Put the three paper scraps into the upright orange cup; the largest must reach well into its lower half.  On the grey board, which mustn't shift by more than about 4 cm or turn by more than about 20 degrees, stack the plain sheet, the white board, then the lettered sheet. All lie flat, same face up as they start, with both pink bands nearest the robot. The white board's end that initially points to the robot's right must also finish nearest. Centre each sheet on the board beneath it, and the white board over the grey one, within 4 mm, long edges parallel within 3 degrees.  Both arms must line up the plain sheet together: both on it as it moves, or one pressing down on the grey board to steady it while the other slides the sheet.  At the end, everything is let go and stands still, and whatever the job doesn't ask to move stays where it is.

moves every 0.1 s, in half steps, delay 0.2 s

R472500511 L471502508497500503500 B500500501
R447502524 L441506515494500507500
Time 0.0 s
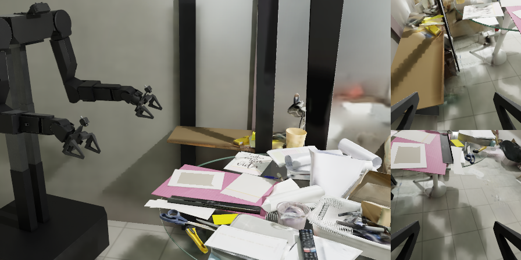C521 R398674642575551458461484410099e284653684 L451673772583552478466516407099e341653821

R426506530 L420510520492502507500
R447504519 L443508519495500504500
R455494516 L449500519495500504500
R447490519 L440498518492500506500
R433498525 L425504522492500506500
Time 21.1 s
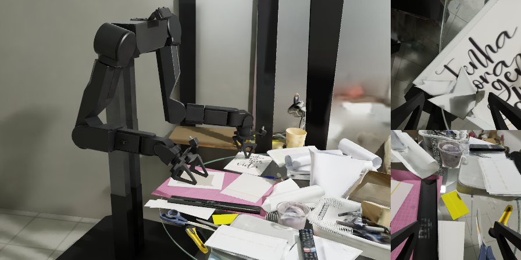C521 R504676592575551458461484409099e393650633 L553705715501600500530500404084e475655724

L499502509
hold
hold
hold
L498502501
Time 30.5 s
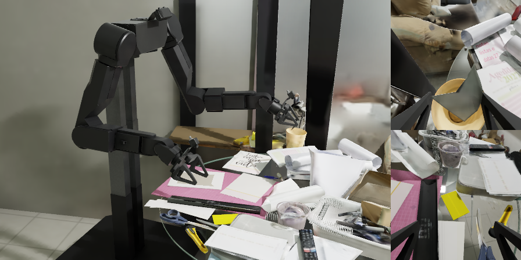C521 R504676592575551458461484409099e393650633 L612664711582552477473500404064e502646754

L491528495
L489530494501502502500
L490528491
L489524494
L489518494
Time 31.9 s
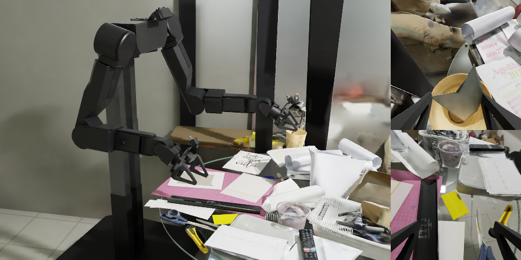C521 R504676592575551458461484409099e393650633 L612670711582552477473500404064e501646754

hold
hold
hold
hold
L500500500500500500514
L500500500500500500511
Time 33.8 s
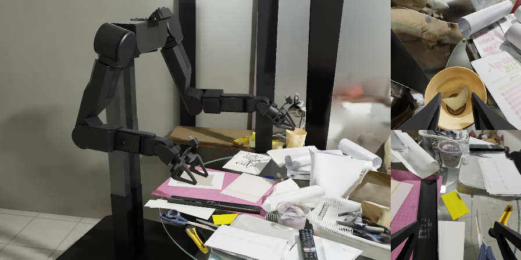C521 R504676592575551458461484409099e393650633 L606668710579556476470500404030e498648755

L462466533504504498500
L465466532505502496500
L450474520506506500500
L432482524507508501500
L461484520504504500500
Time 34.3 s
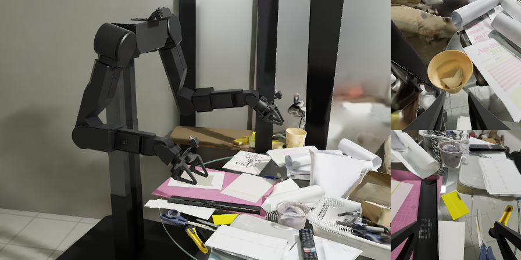C521 R504676592575551458461484409099e393650633 L594665712576560473465502406031e490649761

L477482512510512503500
L475488508517522510500
L466494507521526513500
L454506504521526515500
L442518496520528518500
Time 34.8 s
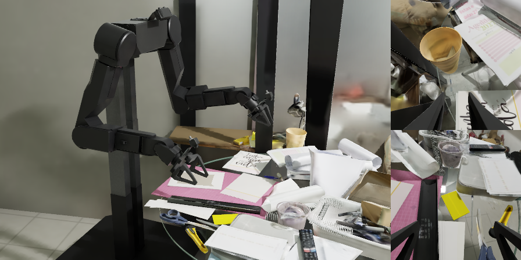C521 R504676592575551458461484409099e393650633 L581667715565571471452509413031e484648769

L440520496522528517500
L442518500521528515500
L440518496519528516500
L443518497522526517500
L448518495520526518500
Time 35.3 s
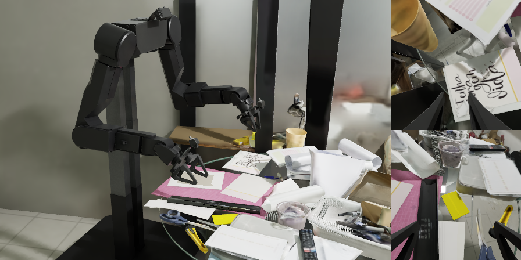C521 R504676592575551458461484409099e393650633 L565675712543586473430513429031e485645776

L460514497519528516500
L471510503521528515500
L474522506521526515500e548470523
L483528505519524514500e551470520
L492522512515516509500
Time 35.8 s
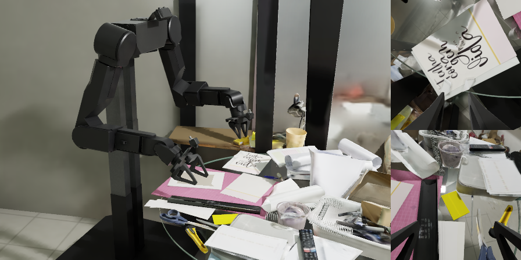C521 R504676592575551458461484409099e393650633 L550683710521596481413509451031e488643779

L501520513512512508500
L505520511512514508500
L507520512514514507500e551470509
L512510514511508506500e551468514
L518506518512510502500
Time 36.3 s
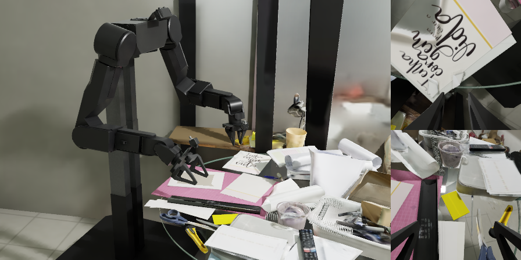C521 R504676592575551458461484409099e393650633 L544691710509599489407504463031e494640780

L518504512508508503500
L513506510508508503500
L515502509506506504500e542472507
L514502507506506504500e546468507
L522500517509508501500
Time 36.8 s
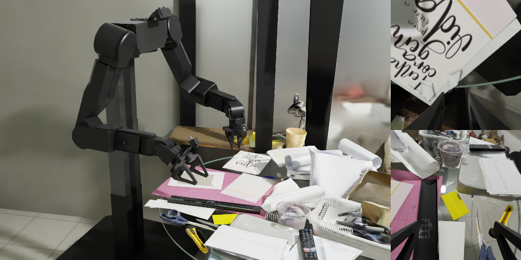C521 R504676593575551458461484409099e393650633 L542696711500600495404499472031e501637780

L519500516507504501500
L517494510
L518488506e520482507
L519486503e518482508
L521486509
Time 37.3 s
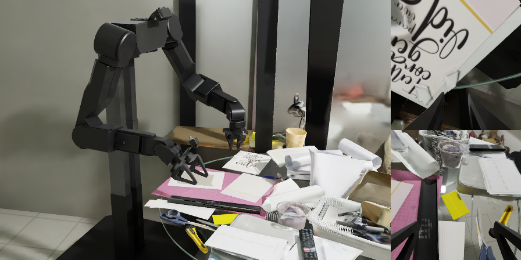C521 R504676593575551458461484409099e393650633 L542698712498600499403498476031e506634780

L523484508
L518488506
L509492501
L503496501
hold
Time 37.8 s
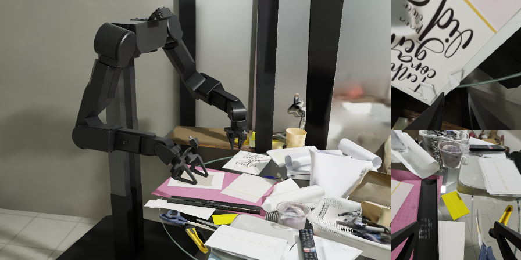C521 R504676593575551458461484409099e393650633 L544697713499600500403499476031e507633780

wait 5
L501514497
L502528495500504500500
L500534496
L497534499
L494528490500504500500e515496489
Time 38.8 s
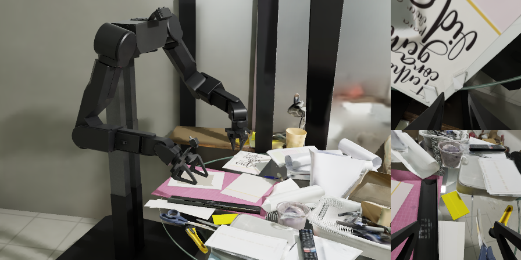C521 R504676593575551458461484409099e393650633 L546700713500600499403500477031e508632780

L492520486e517494489
L495516493
L499518503
L499518503
L497516499
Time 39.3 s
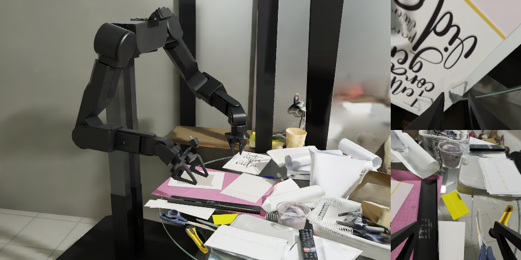C521 R504676593575551458461484409099e393650633 L545704712500600498402500479031e510631779

L497516497
L497512499
L496508495e508498494
L496506495e508498494
L496506495
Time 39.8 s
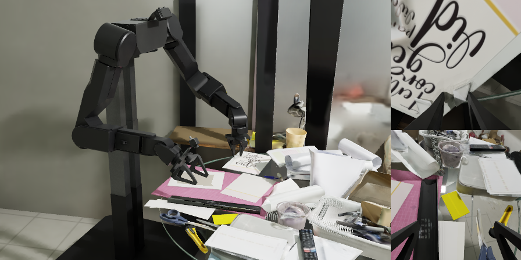C521 R504676593575551458461484409099e393650633 L545706713500600499402500478031e511631779

L494506500
L494506500
L494506500
L494506500
L496504500
L496504500
L496504502
L497504503
L499502503
L498502501
hold
L498500501501500502495
L499498503501500502495
L498498501501500502494
L499498498500500500494
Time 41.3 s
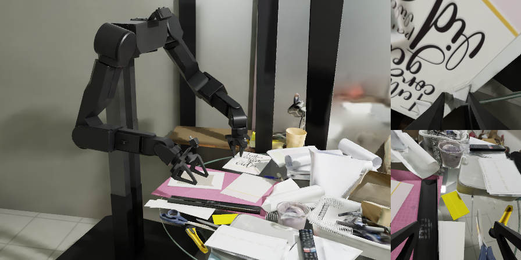C521 R504676593575551458461484409099e393650633 L546706712500600499402500478027e512631778

L497498499500500500494
L497498499500500500494
L498498496500500500494
L498496496498502501494
L499498498498502501494
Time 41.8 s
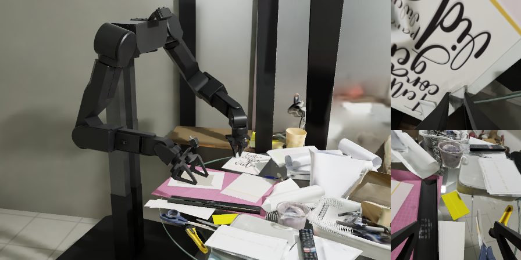C521 R504676593575551458461484409099e393650633 L546706712500600500402500478018e512631778

L499498498500500500495
L498498496500500500507
hold
L499494498
L499490498
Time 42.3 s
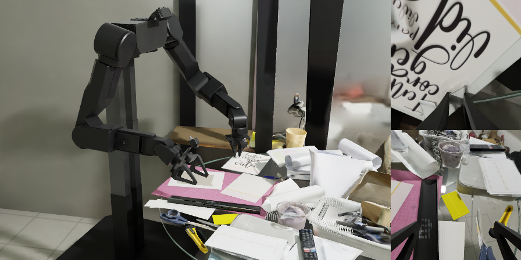C521 R504676593575551458461484409099e393650633 L545706712500600500402500479018e512631778

L499474498
L500458496
L509450494494486490500
L514456498489470485500e485492528
L507462501489464485500e479496528
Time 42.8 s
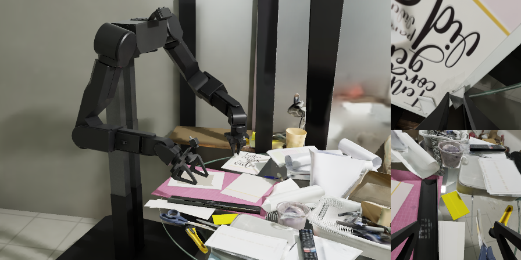C521 R504676593575551458461484409099e393650633 L545701711500600500403500474018e511631779

L502466506491466489500
L497466497490468487500
L502464495489466485500
L501462491488466486500
L500462485486466486500
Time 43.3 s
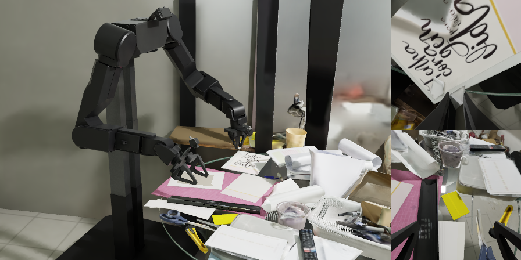C521 R504676593575551458461484409099e393650633 L548694713513599496418508444018e506632783

L499460481487466488500e479514496
L504458483488466487500e486512493
L509454485489468485500
L506458483488466486500
L508464482486466486500
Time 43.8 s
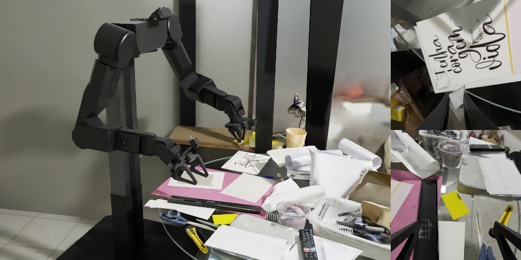C521 R504676593575551458461484409099e393650633 L550687713524597496439512421018e501634783

L513464484486466486500e491516478
L524460490488464486500e504512477
L537454489489466485500
L554452478488472487500
L573448477488476487500
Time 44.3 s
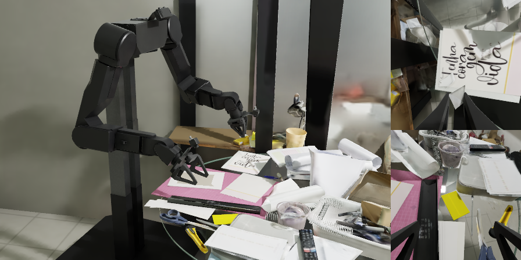C521 R504676593575551458461484409099e393650633 L553680713535594499469511406018e499638779

L583448492492476486500
L581454497493476488500e551484471
L578458494494476490500e554480469
L579456492496480491500
L554470495498486494500
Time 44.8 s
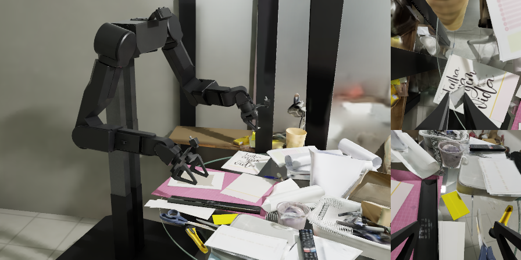C521 R504676593575551458461484409099e393650633 L570670710544590501492505400018e507638770

L553472491495484493500
L562466494494478490500
L575456493491476489500e548478463
L579464493493482492500e551470471
L581476502498490494500
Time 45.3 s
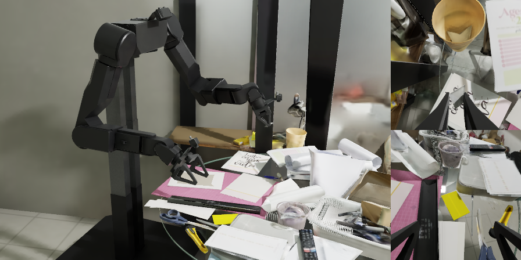C521 R504676593575551458461484409099e393650633 L584663709548588505508501400018e516635763

L578486507501492497500
L575500504497494499500
L579506502
L577512509
L551508509
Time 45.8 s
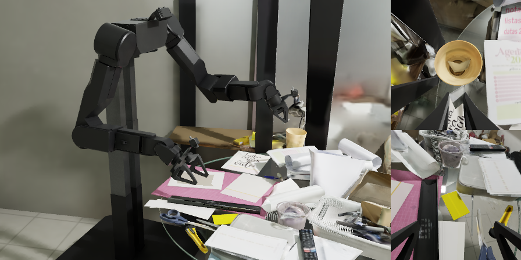C521 R504676593575551458461484409099e393650633 L600662710550586506511501401018e524630758

L535518505
L525532498
L523538497
L520526496
L521514498
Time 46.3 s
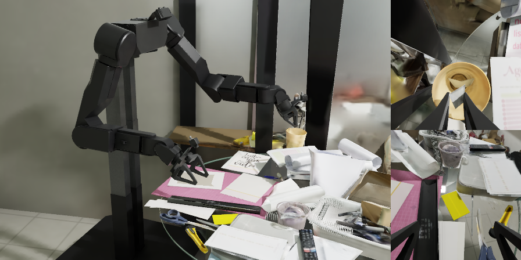C521 R504676593575551458461484409099e393650633 L610670712550586507512502401018e527628754

L517508495
L510502494
L507500491
L509500490
L509504490
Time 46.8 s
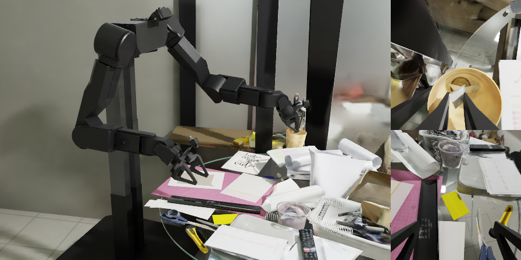C521 R504676593575551458461484409099e393650633 L613675713550586508513502401018e527629751

L507506491
L507504491
L507498491
L507494491
L506490489
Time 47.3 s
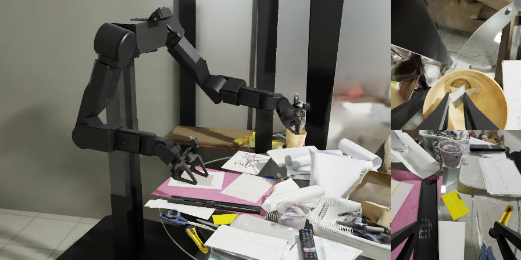C521 R504676593575551458461484409099e393650633 L613678713549587508513502401018e527629750

L506488489
L507488486
L508486488
L505490491
L503494497
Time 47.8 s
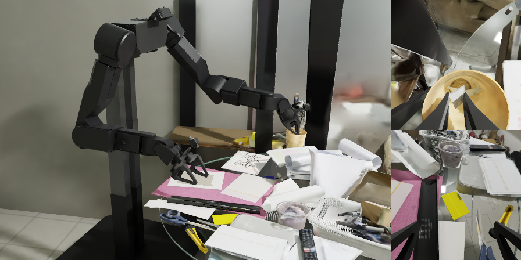C521 R504676593575551458461484409099e393650633 L613678712550587507513501401018e527629750

hold
hold
hold
L499498498500500500523
L499498498500500500523
L500500500500500500515
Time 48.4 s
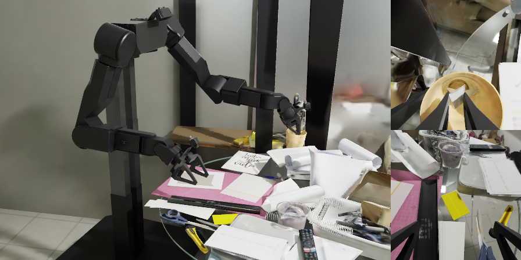C521 R504676593575551458461484409099e393650633 L614677712550586507513500401025e527629749

L500500500
hold
hold
hold
hold
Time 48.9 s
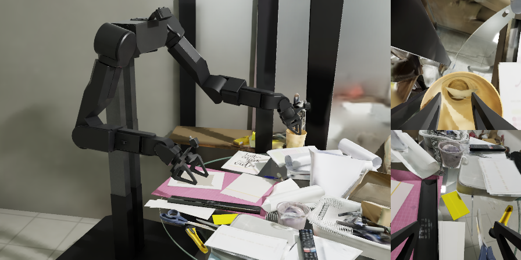C521 R504676593575551458461484409099e393650633 L614677712550586507513500401039e527629749

hold
L497472499
L495446498
L496422500502502495500
L492416507503502492500
L470442512504508494500
L445468507506514498500
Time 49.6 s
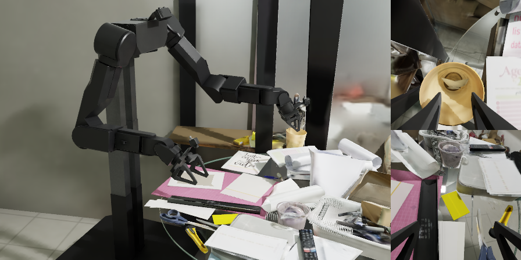C521 R504676593575551458461484409099e393650633 L610669709547588505514499401039e528628750

L424492505509516501500
L444512510508510503500
L446512516507508501500
L437510519507510501500
L417516519508514503500
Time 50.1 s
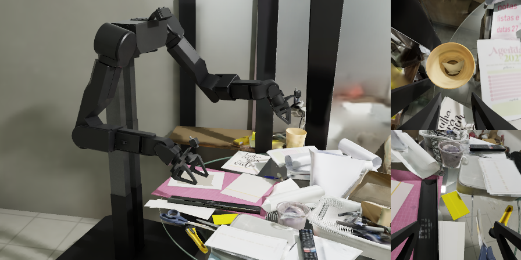C521 R504676593575551458461484409099e393650633 L600661707547588502505500400039e525629758

L427526523509522507500
L446522522512532508500e490478567
L455524532513534510500e499466572
L460524540516536508500
L452530535512534513500
